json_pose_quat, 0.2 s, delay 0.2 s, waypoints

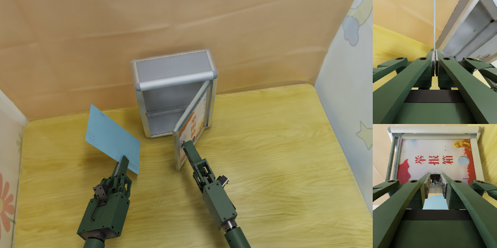R 449 -5 141, 95 32 0, 0 1 -100, 21. L 437 174 125, 92 -22 -33, -5 -89 46, 1. Camera 67 47 953, 49 -6 -87, -11 -99 0
{"right": {"position": [0.449, -0.005, 0.141], "rotation": [0.576, -0.572, 0.414, -0.413], "gripper": 0.021}, "left": {"position": [0.437, 0.174, 0.125], "rotation": [0.209, 0.808, 0.109, 0.540], "gripper": 0.001}}

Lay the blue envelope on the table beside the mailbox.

{"right": {"position": [0.464, 0.017, 0.140], "rotation": [0.589, -0.585, 0.395, -0.392], "gripper": 0.019}, "left": {"position": [0.446, 0.207, 0.123], "rotation": [0.282, 0.784, 0.236, 0.501], "gripper": 0.000}}
